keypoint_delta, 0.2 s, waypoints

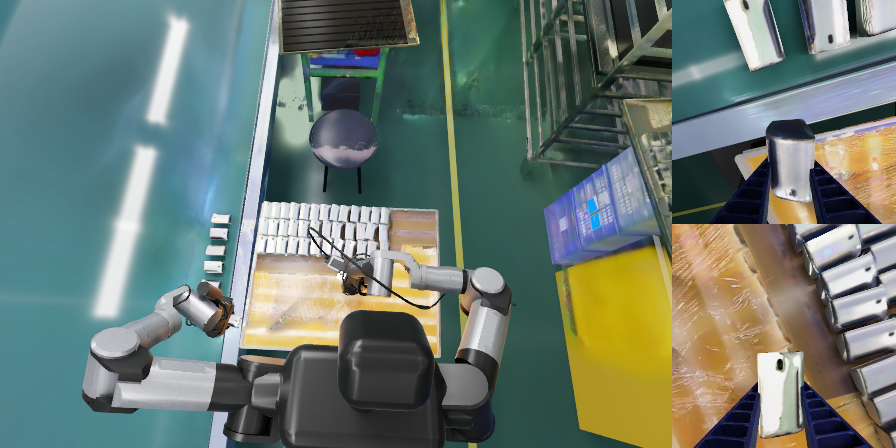R 28 1236 256, -37 92 16, 43 1 90, 34. L -352 1235 117, 0 100 0, 30 0 95, 34. Camera 1319, -1 94 34, 100 1 0

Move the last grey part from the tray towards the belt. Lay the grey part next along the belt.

R490499491502500505496500493 L486501493496500492501500504
